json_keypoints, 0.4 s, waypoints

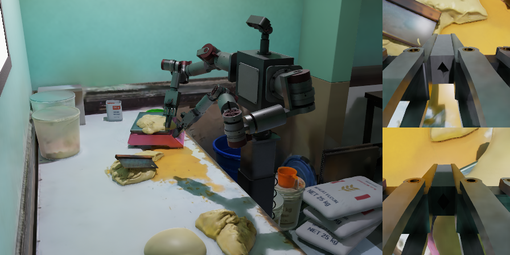R 339 -364 149, 29 28 -92, 67 -74 -1, 0. L 395 -33 216, 36 -57 -74, -84 -54 1, 0. Camera 943 1674 907, -32 -88 -34, -94 35 0
{"right": {"points": [304.8, -397.3, 258.6, 332.6, -356.7, 148.7, 346.1, -371.4, 148.5]}, "left": {"points": [352.4, 35.6, 305.2, 386.7, -38.1, 216.4, 403.6, -27.4, 216.3]}}

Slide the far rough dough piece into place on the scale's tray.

{"right": {"points": [308.6, -408.0, 258.5, 336.3, -369.6, 147.8, 349.7, -384.7, 147.8]}, "left": {"points": [352.4, 35.6, 305.1, 386.8, -38.1, 216.4, 403.6, -27.4, 216.2]}}
